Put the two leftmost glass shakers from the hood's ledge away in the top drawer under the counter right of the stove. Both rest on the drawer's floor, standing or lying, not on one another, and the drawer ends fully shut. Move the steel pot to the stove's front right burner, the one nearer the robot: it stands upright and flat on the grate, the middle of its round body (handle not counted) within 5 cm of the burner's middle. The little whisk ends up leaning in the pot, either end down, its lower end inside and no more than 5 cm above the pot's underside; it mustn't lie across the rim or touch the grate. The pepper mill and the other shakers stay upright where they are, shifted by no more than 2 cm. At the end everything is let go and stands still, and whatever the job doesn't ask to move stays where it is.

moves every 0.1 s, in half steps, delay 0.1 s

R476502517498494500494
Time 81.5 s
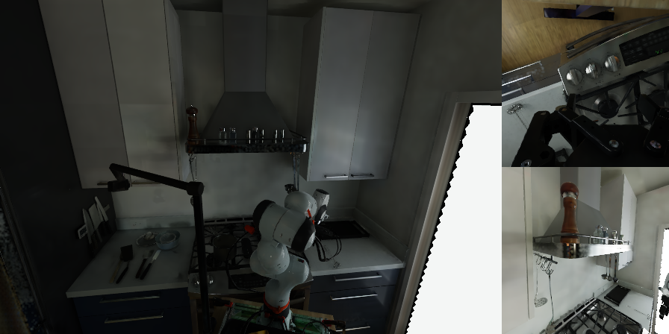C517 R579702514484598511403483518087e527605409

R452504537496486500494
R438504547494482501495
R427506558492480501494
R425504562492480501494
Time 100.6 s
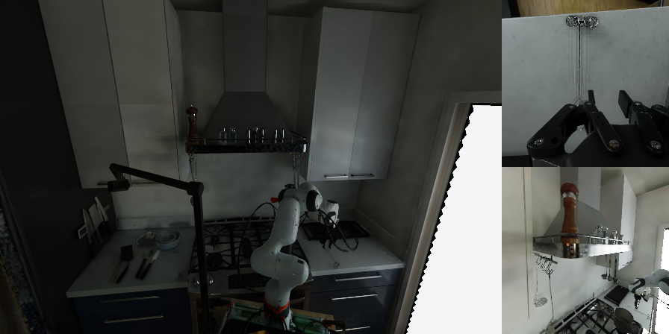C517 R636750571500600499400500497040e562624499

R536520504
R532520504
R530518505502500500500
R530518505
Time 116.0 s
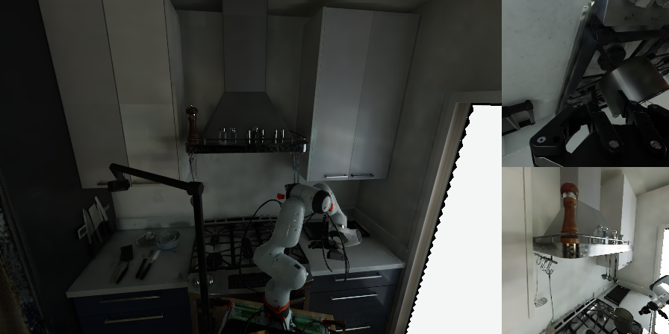C517 R603737555444562556417457465033e567611477

R550514482491526527500
R557520476491530529505
R563524473490534531505
R551516480493526527500
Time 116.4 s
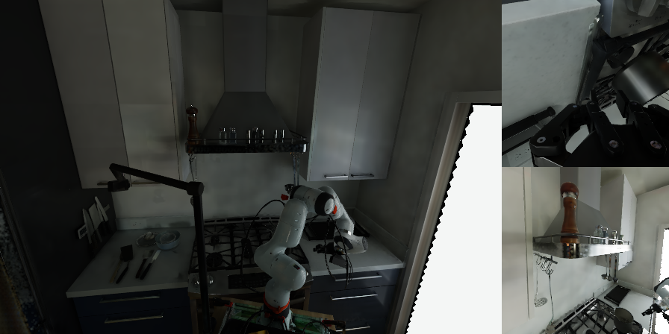C517 R611742551448559562417447481038e571614477

R555520474493530529500
R564524471490534533500
R551516480493526527500
R557520474495530530500
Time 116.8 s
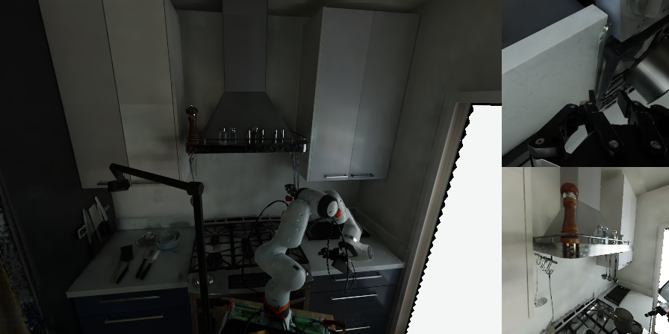C517 R619746546453557567421438497038e576617477

R563524473494534534500
R549516479495526528500
R555522474495530530500
R562526471494534534500
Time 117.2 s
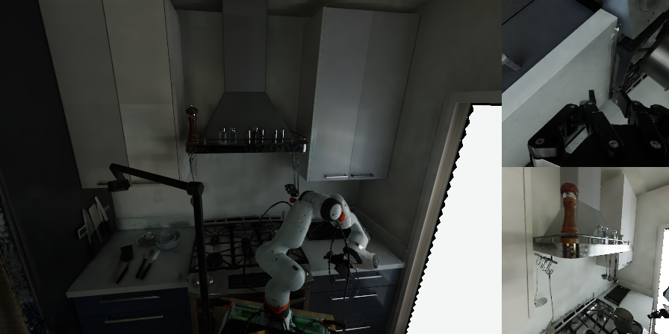C517 R626750542458555572429431511038e581621477

R549518479497526528500
R555524472499528530500
R562528469498534534500
R551520478499526528500
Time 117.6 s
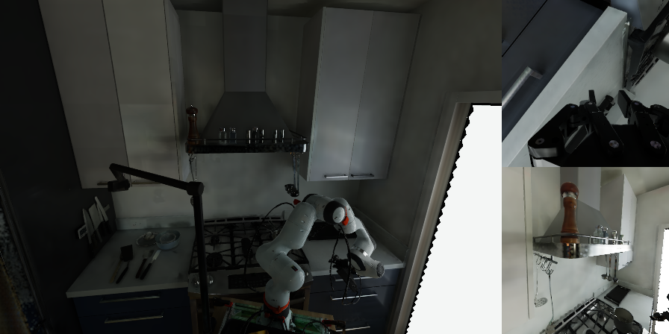C517 R634755538465553577440424525038e585625476

R555524472499530530500
R562528469498534534500
R571534462498540538500
R577540456500542538500
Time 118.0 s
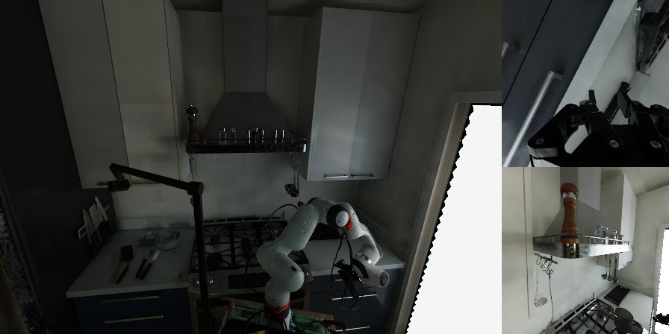C517 R642760533473552581455419536038e590629475

R580544455499544540500
R578546454501544540500
R574552466502542538500
R567554479502536534500
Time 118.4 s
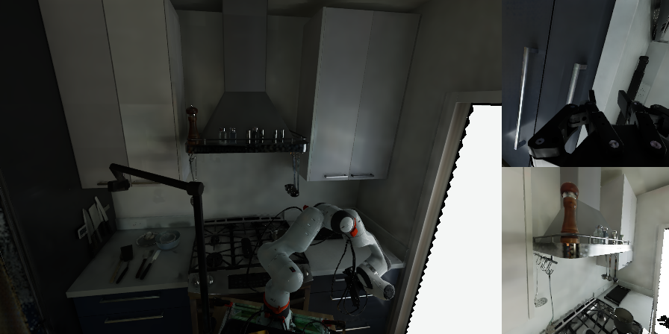C517 R653767525485550585478414546038e595635473

R553546492503528528500
R537542510504516521500
R526538521504508515500
R519532528505504511500
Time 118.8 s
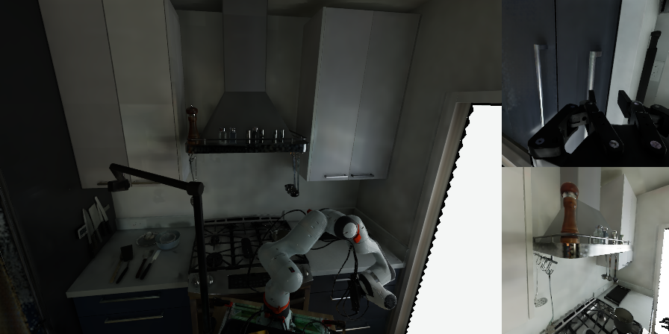C517 R658774524490549587490413548038e599642473

R517528526503502508500
R516524522503502508500
R516522518501502508500
R514520518501502506500
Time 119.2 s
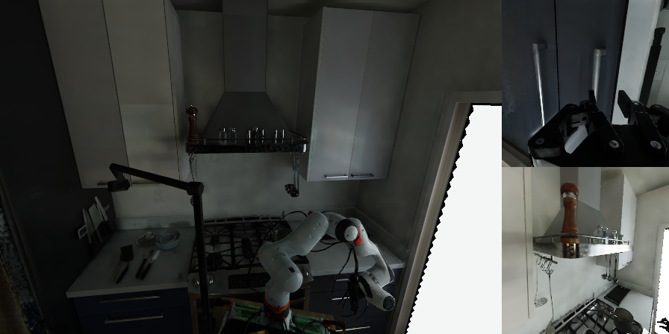C517 R659778527490548587492412547038e601646474

R514520516501502506500
R514520516501502506500
R513518514501502506500
R511514511499502506500
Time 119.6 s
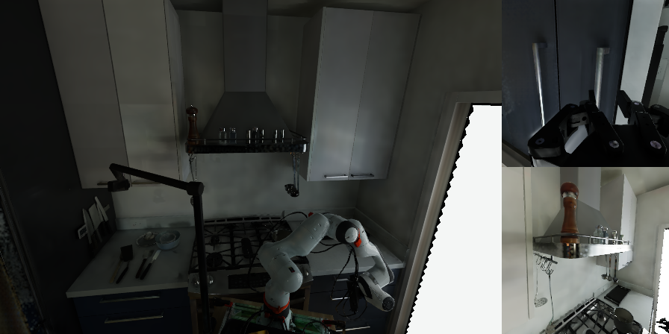C517 R660780529490547588492412547038e602648475

R509508507499502506500
R509506505499502506500
R509504505499502506500
R509504505499502506500
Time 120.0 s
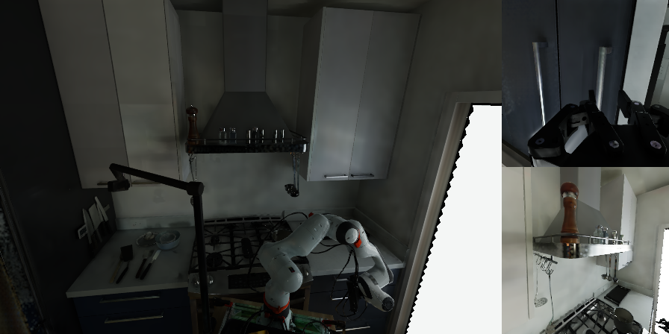C517 R660781529490547588492412547038e602649475

R507504505
R504504502
hold
hold
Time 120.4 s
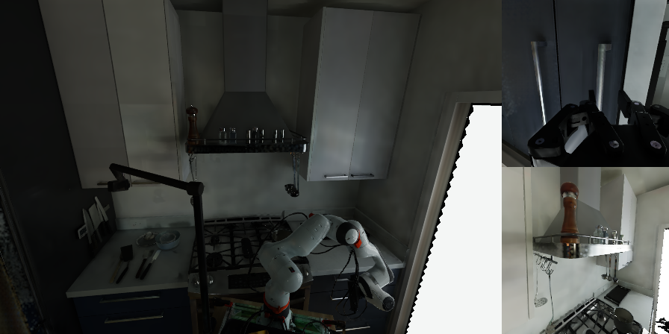C517 R661781530490547588495412547038e602649475

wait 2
R498496498
R498496498
R498496498
R498498498
R496498500
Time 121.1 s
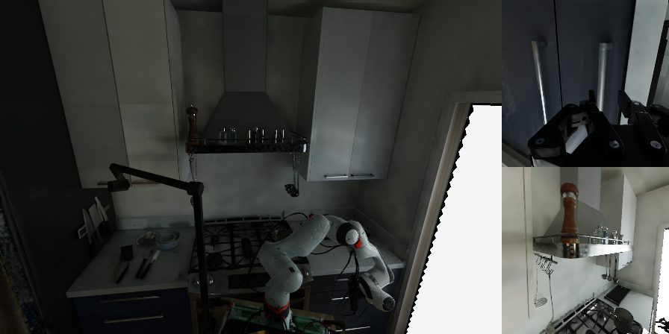C517 R661782530490547588495412547038e603650475

R498498500
hold
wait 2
R495510524
R493524547
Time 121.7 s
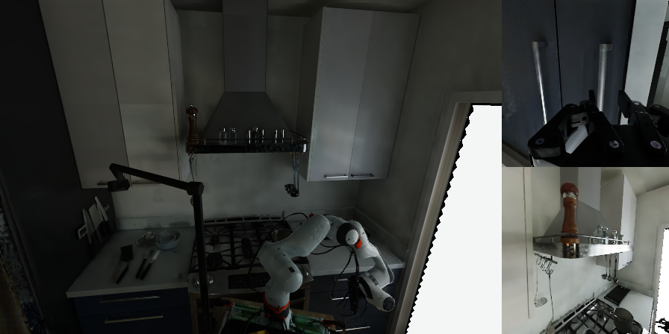C517 R661782530490547588495412547038e603650475

R493536566
R493546576
R499544562
R503540549
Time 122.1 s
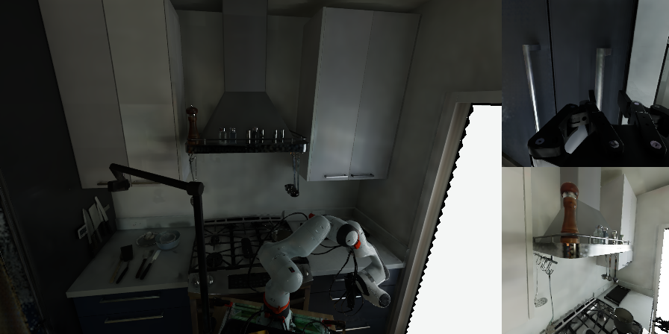C517 R659785539488547588494412546038e603652477

R507530527500504500462
R511520513500504500462
R511516507500504500465
R509512505500504498474
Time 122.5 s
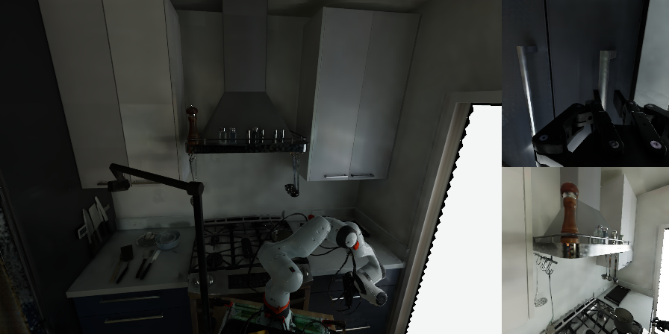C517 R658788542488548587494412547017e603655479

R509506509502504498483
R509502509502504498487
R509502509502504498487
R509502509502504498487
R509502509
R509502509
R509502509
R509502509
R512502479
R516502449
R518502434
R521502406
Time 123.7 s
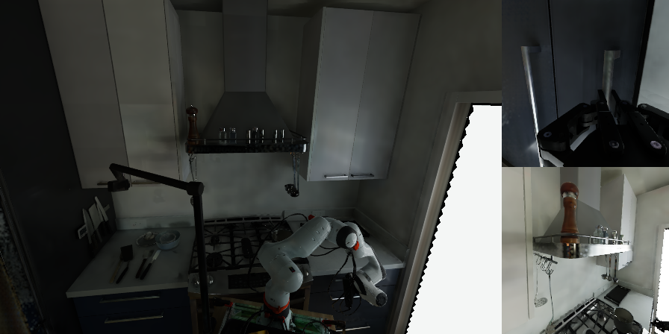C517 R658788541488547587494412547013e603655478

R523502384
R525502372
R525502364
R526502362
